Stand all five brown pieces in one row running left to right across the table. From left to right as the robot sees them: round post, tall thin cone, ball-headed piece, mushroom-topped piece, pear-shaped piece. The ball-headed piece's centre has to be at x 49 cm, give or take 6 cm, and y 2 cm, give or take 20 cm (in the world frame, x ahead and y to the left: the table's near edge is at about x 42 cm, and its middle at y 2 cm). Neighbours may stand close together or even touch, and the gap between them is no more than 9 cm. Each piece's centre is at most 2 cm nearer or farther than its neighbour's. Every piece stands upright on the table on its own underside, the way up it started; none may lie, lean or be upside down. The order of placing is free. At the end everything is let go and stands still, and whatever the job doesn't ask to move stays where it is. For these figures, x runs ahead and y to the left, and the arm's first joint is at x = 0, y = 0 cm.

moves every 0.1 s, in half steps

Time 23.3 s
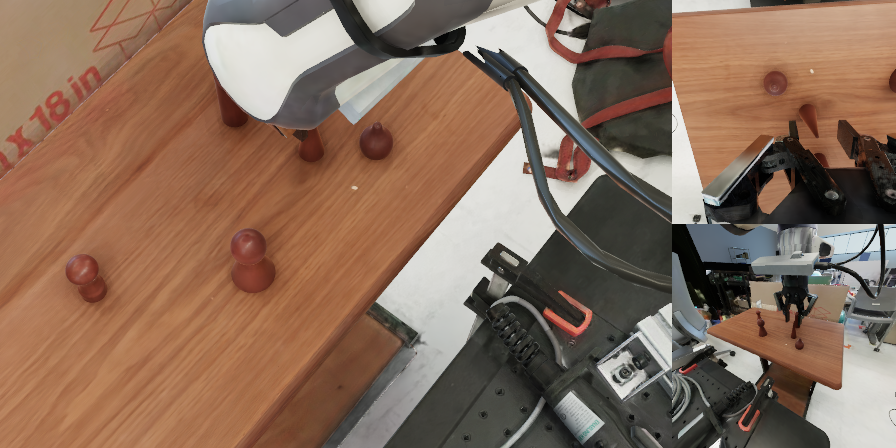C565 R497690368501600499434500425046e555550300

R497600507
R495568507
R492536512
R490510512
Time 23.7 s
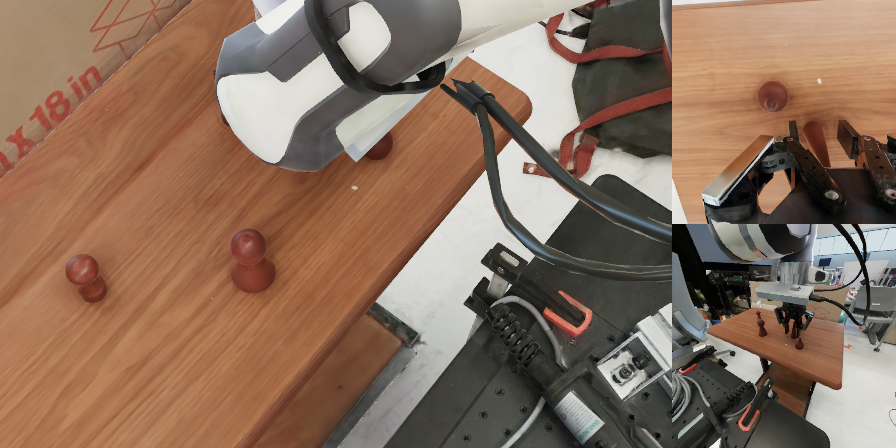C565 R498703368501600498434500425046e551556305

R490498512
R492496510
R495498507
R497500505
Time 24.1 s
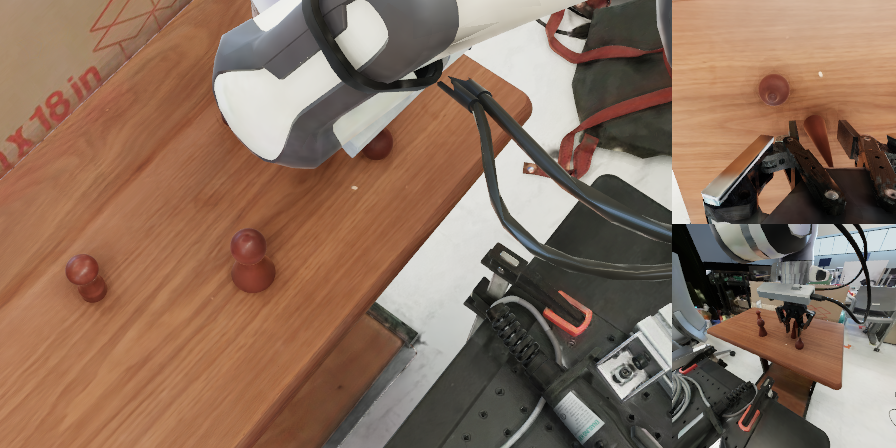C565 R497702369500600500434500425046e550556305

hold
R500502500500500500460
R502502498500500500460
R502502498500500500460
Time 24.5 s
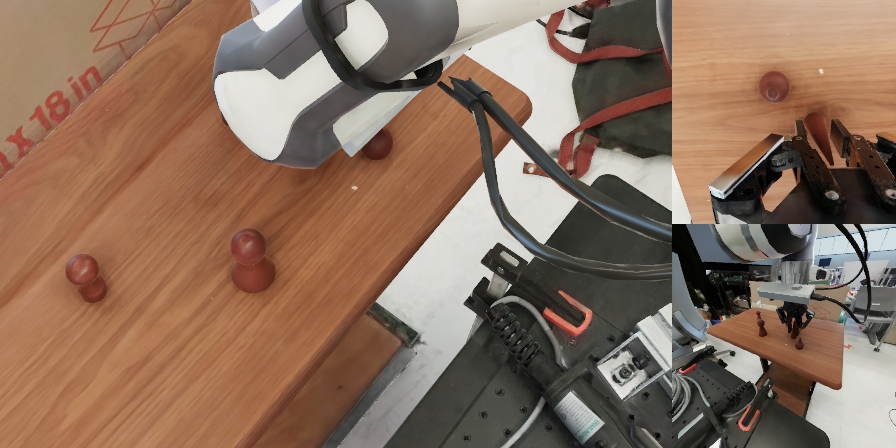C565 R496702369500600500434500425027e550556305

R502502498500500500467
R502484498500500500478
R502466498500500500482
R498424490500500500482
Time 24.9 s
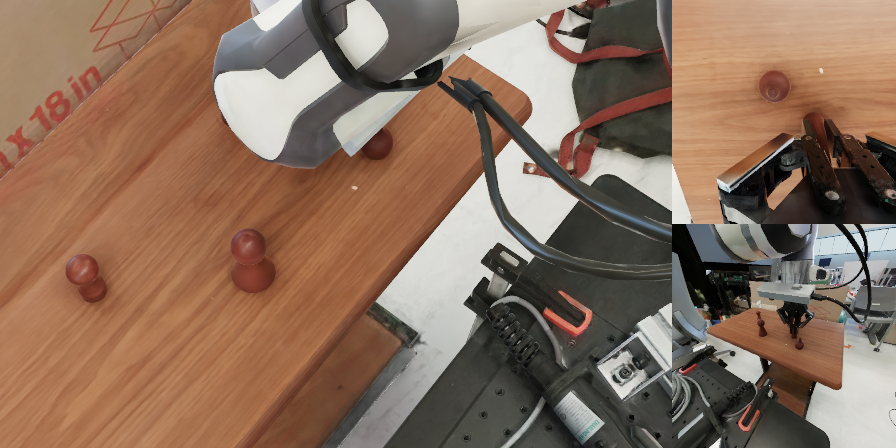C565 R496701370499600501434500425018e551555304

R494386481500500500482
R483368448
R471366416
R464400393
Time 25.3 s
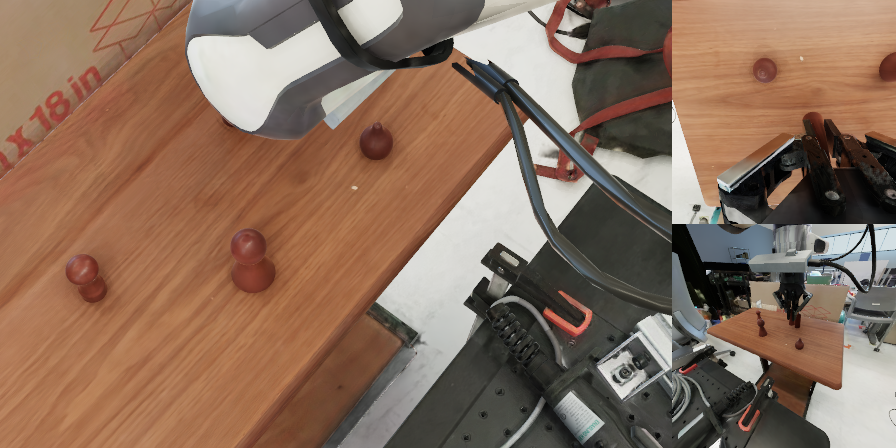C565 R492688368498600502435500424018e554549299

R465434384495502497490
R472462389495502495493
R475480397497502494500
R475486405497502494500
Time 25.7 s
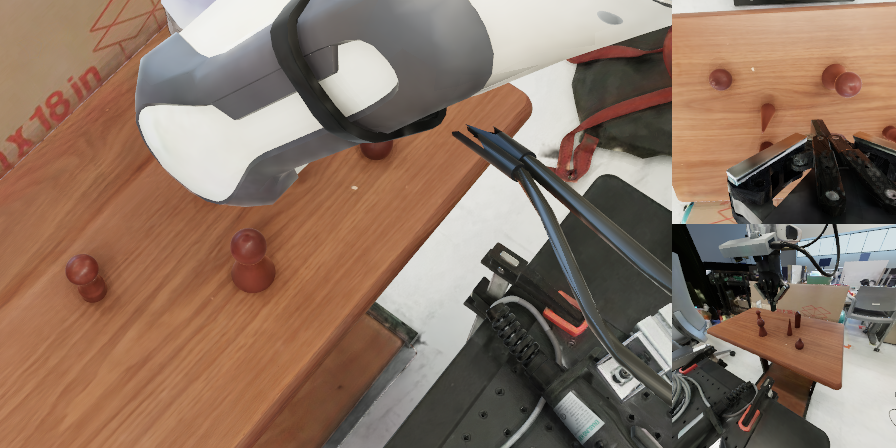C565 R483681350498600500435499424000e556545290

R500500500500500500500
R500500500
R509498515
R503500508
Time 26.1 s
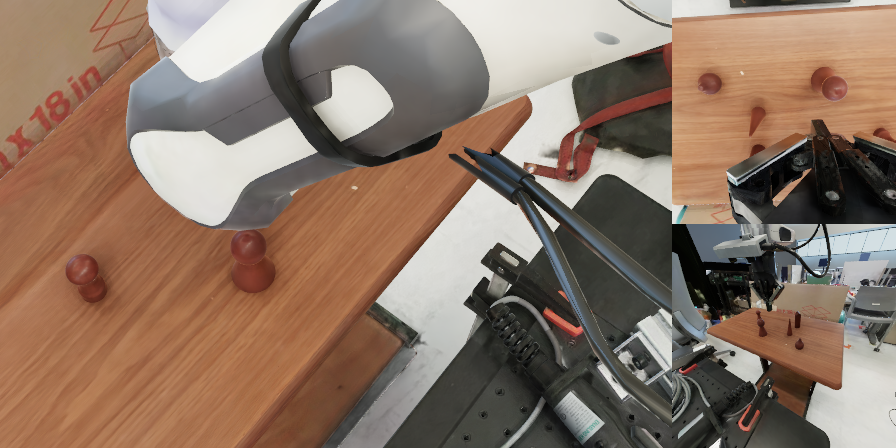C565 R482681348498600500435499424000e556544289

hold
hold
R512500522500498498540
R522498545500498498540
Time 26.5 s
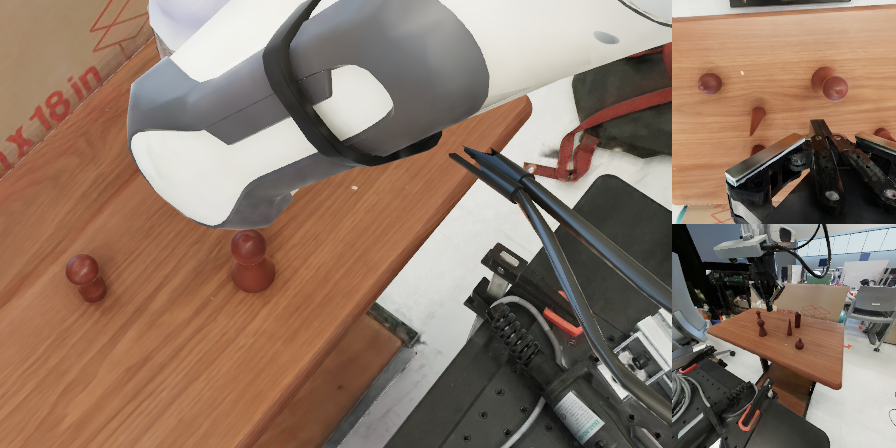C565 R482682349498600500435499424003e556544290

R539502580499498496540
R550506611499500496533
R545518602497500494524
R535528579497498494514
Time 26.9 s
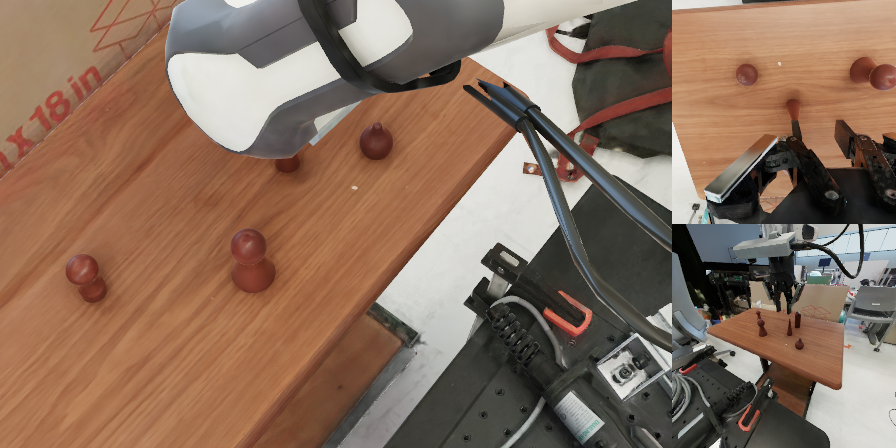C565 R490683363498600502434500425044e556546294

R514524542495498495505
R501516516495496495500
R493504505
R494496503
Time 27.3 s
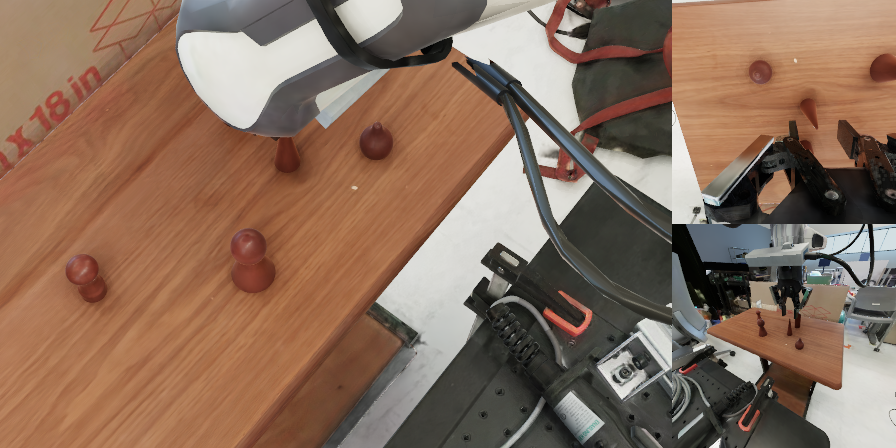C565 R491686366499600501434500425046e555548297

R496494501
R498494500
R498496500
hold
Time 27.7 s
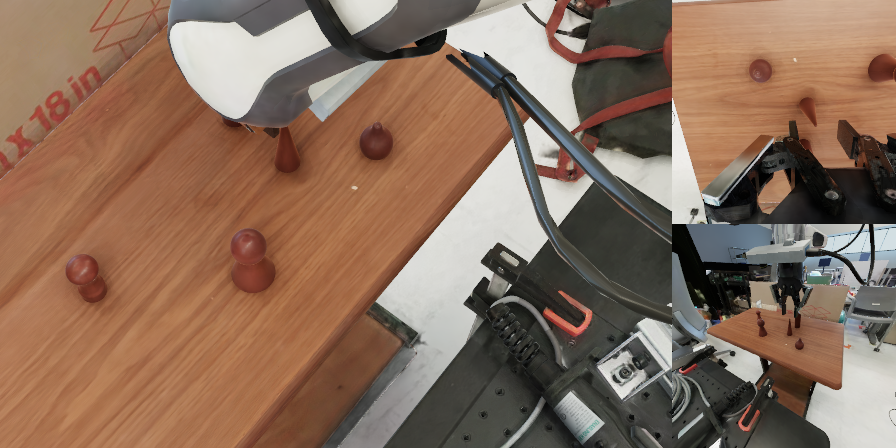C565 R491685366500600500435500424046e555549297

hold
hold
hold
hold
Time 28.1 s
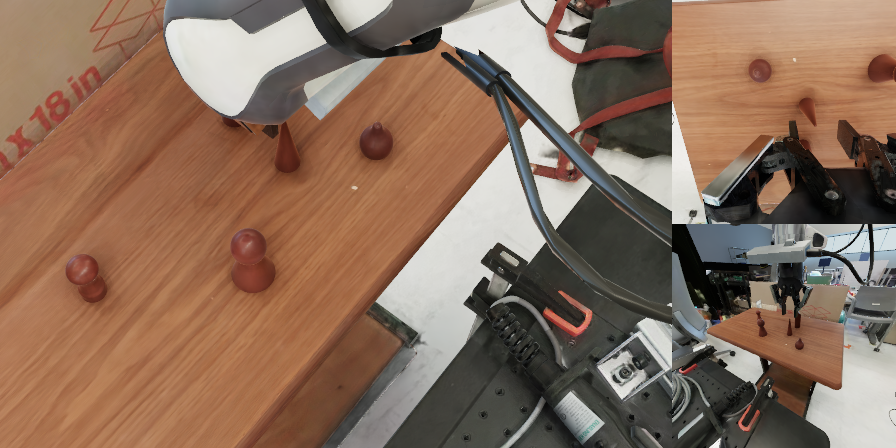C565 R491685366501600499435500424046e554549298

hold
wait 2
R498528502
R497558505
R499586504
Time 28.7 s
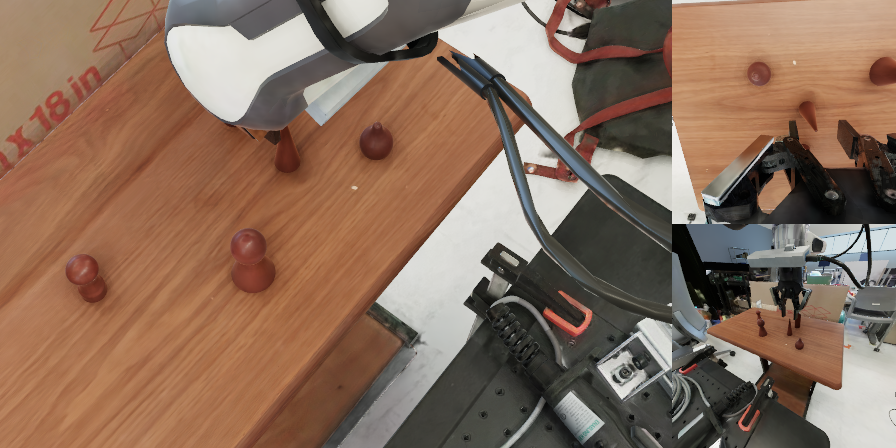C565 R491687366501600498435500424046e554550298

R497602505
R497598505
R495566507
R494534511
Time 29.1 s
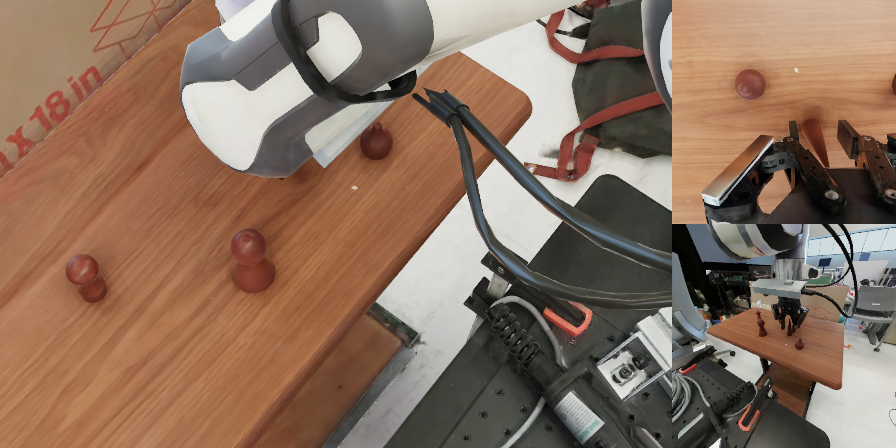C565 R492702365502600497435499424046e549556304

R492508514505502503500
R494496511505502503500
R496496509505502503500
R499498506
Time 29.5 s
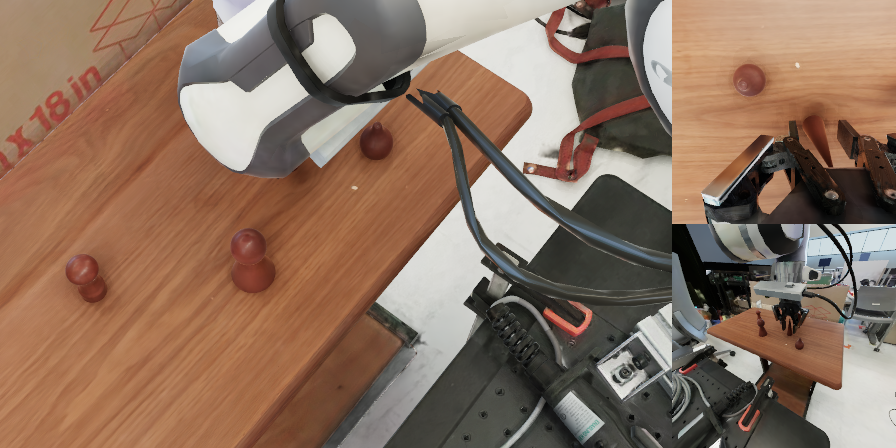C565 R491702366501600498435499424046e548557305

R501498504
R502500502
R504500499502500502460
R504502497502500500460
